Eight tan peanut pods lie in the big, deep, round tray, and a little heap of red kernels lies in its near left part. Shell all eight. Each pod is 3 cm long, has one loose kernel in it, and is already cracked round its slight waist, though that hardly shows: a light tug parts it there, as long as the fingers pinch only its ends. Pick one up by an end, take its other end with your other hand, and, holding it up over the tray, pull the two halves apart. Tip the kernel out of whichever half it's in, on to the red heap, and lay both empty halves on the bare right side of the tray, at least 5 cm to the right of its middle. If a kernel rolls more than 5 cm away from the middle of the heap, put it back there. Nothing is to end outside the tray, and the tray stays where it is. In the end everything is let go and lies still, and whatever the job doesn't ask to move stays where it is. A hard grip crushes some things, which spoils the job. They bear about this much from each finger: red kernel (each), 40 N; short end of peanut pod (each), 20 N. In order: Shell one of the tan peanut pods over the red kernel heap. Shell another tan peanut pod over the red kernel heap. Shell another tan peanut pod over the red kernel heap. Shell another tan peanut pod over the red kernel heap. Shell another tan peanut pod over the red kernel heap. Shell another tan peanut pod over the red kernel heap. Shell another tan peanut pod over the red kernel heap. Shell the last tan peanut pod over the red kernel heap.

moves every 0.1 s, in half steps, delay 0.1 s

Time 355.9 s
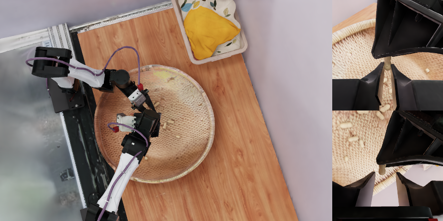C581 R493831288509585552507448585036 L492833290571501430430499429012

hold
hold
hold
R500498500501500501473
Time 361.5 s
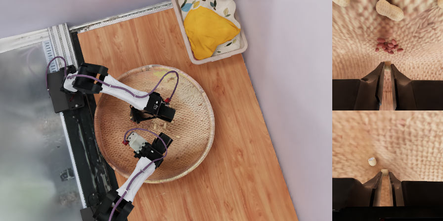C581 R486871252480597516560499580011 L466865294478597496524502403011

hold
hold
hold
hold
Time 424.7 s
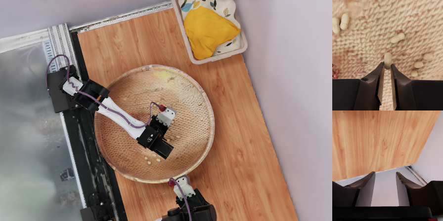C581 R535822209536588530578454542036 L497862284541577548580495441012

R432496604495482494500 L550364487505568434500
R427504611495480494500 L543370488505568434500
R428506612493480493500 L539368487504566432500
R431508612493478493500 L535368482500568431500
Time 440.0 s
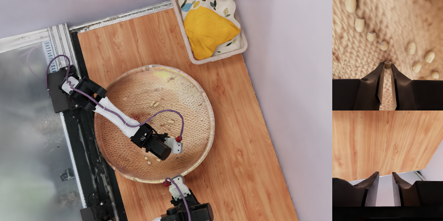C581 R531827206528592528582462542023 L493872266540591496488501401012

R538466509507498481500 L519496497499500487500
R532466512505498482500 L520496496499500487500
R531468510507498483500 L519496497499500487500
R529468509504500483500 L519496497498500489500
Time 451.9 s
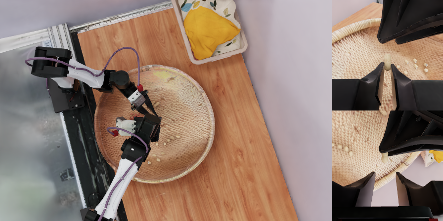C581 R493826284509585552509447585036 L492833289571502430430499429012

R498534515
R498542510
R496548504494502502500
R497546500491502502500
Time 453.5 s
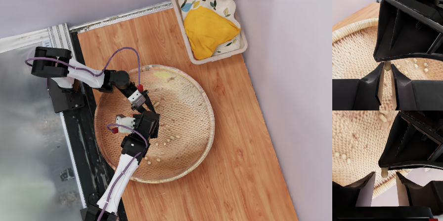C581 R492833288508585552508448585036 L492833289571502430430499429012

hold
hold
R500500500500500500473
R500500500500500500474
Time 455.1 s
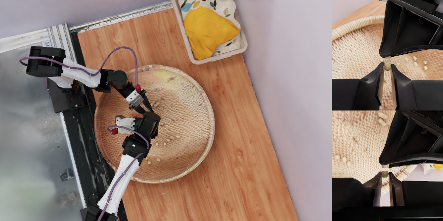C581 R492832286504585552509448585012 L489832290574505433433500426012

R519478422485502510500 L412606509536458556500
R510466430489498512500 L415636525539450567500
R510466430491500516500 L421648538541446573500
R511466428492500518500 L425644542540444575500
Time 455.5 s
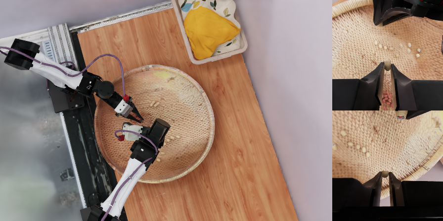C581 R497835275501591542517459589012 L476837286580525445443501418012

R510478433492502521500 L435628544535442573500
R505492437490502522500 L447602539529440568500
R500508446487502525500 L458584537523440565500
R497520454487500528500 L461578535520442565500
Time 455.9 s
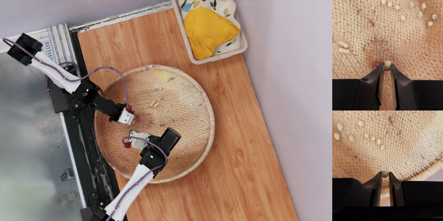C581 R501834265496593537526466590012 L467852289575558469461501408012

R496538463484502530500 L467568532516444563500
R495548464484502533500 L469560528515446562500
R492552470482504534500 L472550522511452557500
R490550474482504534500 L473542521508454554500
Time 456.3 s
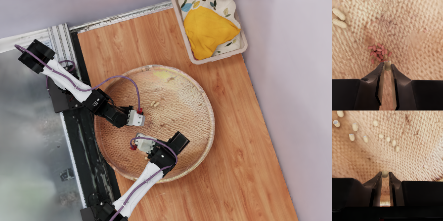C581 R503842260486595528534478591012 L465860290560580490483500401012

R491550481484506533500 L472534520504460550500
R492552488485506532500 L473528521503462548500
R499552496489506526500 L472524517500466545500
R503552503493506522500 L472522514500468545500
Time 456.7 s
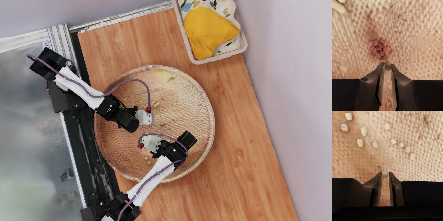C581 R504853257475595519539492592012 L465863291543590501501501400012

R499546501496504517500 L470520511499470544500
R494540500501502513500 L470518511499472544500
R493532498502502509500 L468514512496472544500
R486534494502502509500 L468512512496472544500
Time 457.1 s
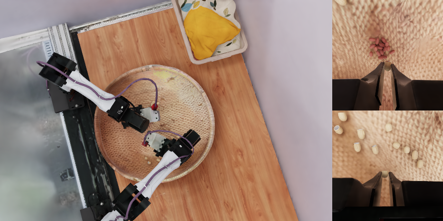C581 R506862258470594516541498591012 L466864291528596504513500401012

R485534492501502510500 L467512511495478545500
R485532492501502510500 L467512508496484547500
R486524494501502510500 L466512507494490548500
R485520492499502511500 L464510508494494551500
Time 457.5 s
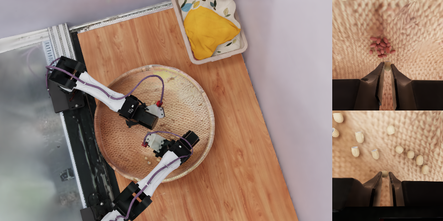C581 R505868257469594516541498591012 L467864291512599502522499402012

R485516492499502511500 L470508505493496552500
R485516492499502511500 L477506502493498552500
R485514492499502511500 L480504499493500552500
R486510491499502511500 L479502497493502552500
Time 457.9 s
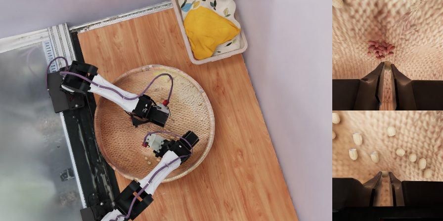C581 R505870257469594516541498591012 L470865291496600498525499403012

R486506491501502510500 L467500502496502544500
R486502491501502510500 L460498506498502534500
R484500491499502511500 L451496509501502526500
R485498492501500510500 L458496508502502520500
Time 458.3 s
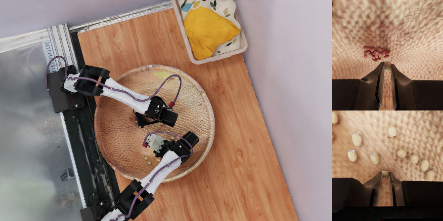C581 R505872257469594516541498591012 L471866290484599495525499403012

R485496492501500510500 L464496508502500517500
R486496494500500508500 L466498507502500517500
R486498491498500507500 L468498507502500514500
R488498492497498505500 L476500506502500511500
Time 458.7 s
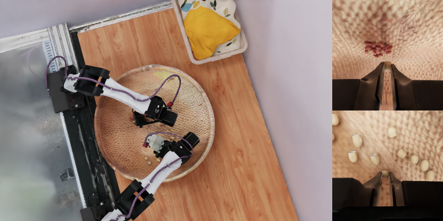C581 R504872257467593517542498591012 L469865290480598495524500403012

R492498494 L486504505502500509500
R496498498 L490504504
L494506502
L499506501
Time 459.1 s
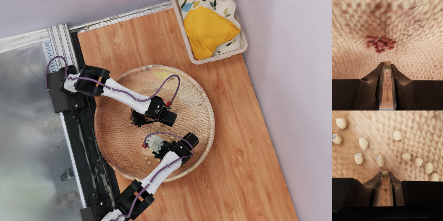C581 R503872255465592515542501591012 L467865290476597495524502403012

R504500504 L500504500
R504500504
R504500504
R504500504
R504500504
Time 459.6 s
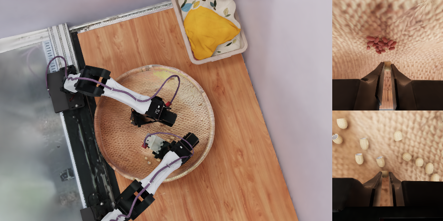C581 R503872255464592515542501591012 L466865291475597496524502403012

R504498504
R504496504
R504496504
R503496503
R504498502
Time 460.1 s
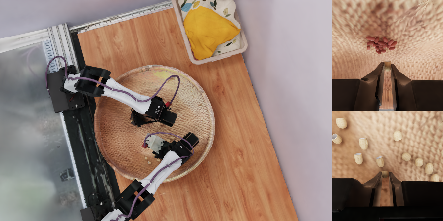C581 R503872256464592515542501591012 L466865291475597496524502403012

hold
hold
hold
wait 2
R492486491497502503512 L503498500
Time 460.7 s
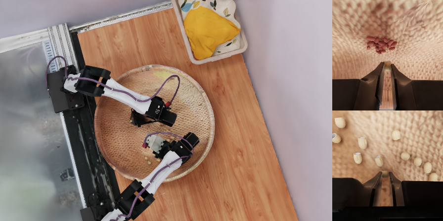C581 R503871256465592516542501591012 L466865291475597496524502403012

R485472484494502505512 L503498500500500497500
R492442485496512498510 L510496502505494490500
R502416487498522489500 L514496504509490484500
R488378468500536476500 L522486504513484472500
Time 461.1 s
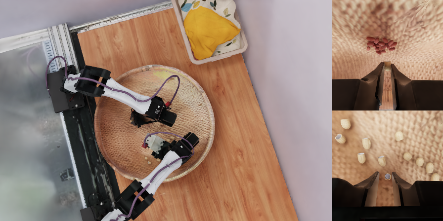C581 R502870255464592514543503590023 L466866291475597496525502403012

R471344446503546465500 L529474506516480461500
R459326421508552458500 L534454502520474447500
R457330413511552455500 L533442495523472439500
R492352413514550455500 L547446477525470435500
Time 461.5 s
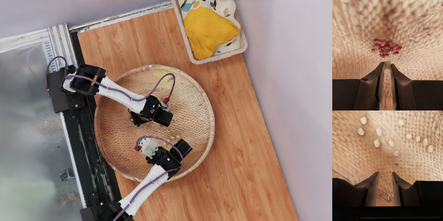C581 R499848248483596523557491582023 L467865292487599503533507406012

R522374411515548457500 L562456464527468434500
R567406403512546462500 L589470434528468432500
R600428392512546465500 L607476413527468431500
R627452384510544469500 L616480389521474433500
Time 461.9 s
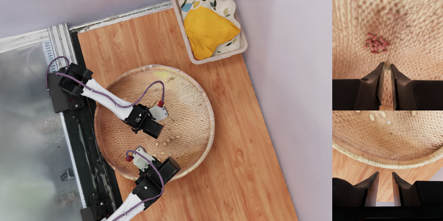C581 R502827235509594533568470567023 L471861286512598516543510410012

R641462391510536469500 L609490379513480440500
R645468401510528469500 L596504401507484454500
R647474409509522471500 L591512419499486463500
R626492428507518478500 L572522455497488473500
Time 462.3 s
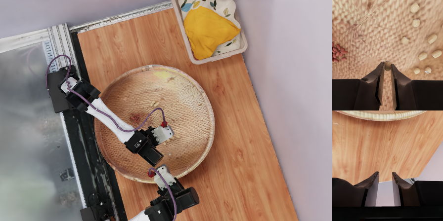C581 R521823215526591531578461549023 L483864267532592524548506413012

R605500441507514483500 L549528480498490480500
R567496470506506486500 L529526496501494486500
R543484491506500486500 L518524502502494487500
R525480507508498488500 L515518505502494490500
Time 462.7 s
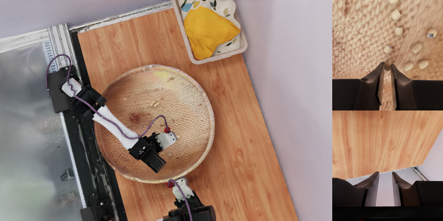C581 R534825205532591528581459542023 L487870263535591524550504413012

R519480510506498489500 L517508504502494490500
R518482508506500489500 L518498500501496489500
R518484505505500490500 L518498500501496489500
R515486505505500490500 L518498500501496489500
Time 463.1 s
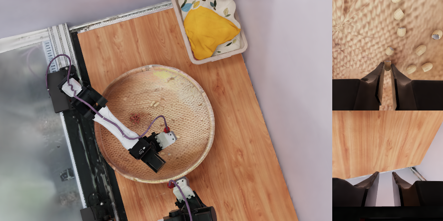C581 R535824205533590529580457542023 L487871264535591525550504414012

R511488503503500495500 L520498501501496489500
R507492502 L518498500501496489500
R503496500 L518498500502496490500
L518498500500496492500
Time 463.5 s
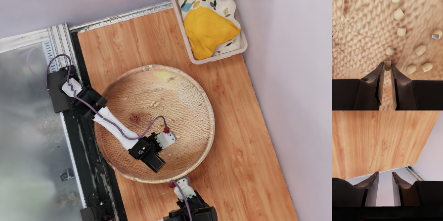C581 R537823206536588531578454542023 L487871264535590525550505414012

R497504497 L518498500500496492500
R497504497 L518498500499496493500
R497504497 L518498500499498493500
R497504497 L507498502
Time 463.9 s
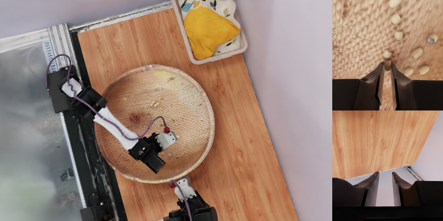C581 R537822206536588531578453541023 L489871263539589526552502414012

R497504500 L497500503
R497504500 L490498504
R497504500 L489500502502502506500
R497504500 L489500502502502506500
